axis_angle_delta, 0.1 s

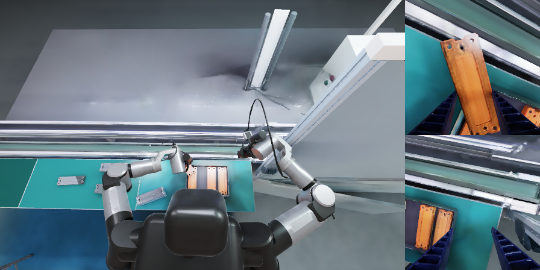R 427 -259 192, 26 19 -95, 24 -96 -12, 61. L 403 91 67, 27 -1 -96, 42 -90 12, 56. Camera 59 -49 1222, 43 3 -90, 2 -100 -2

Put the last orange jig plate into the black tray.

right position: 0.1 0.2 0.2; rotation: 0.82 -0.29 0.49 0.4; gripper: 6.0
left position: -2.3 -3.0 -0.1; rotation: -0.05 -0.05 -1.00 10.0; gripper: 1.5
